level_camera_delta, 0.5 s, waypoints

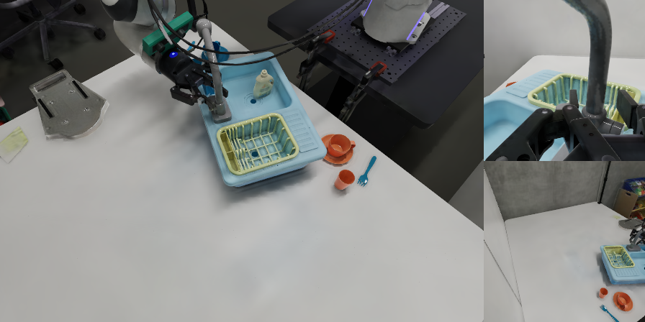R -55 490 425, 76 9 -65, -65 0 -76, 45. Camera 657, 1 89 46, 100 -1 0

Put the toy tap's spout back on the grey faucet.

R496495507504500503499
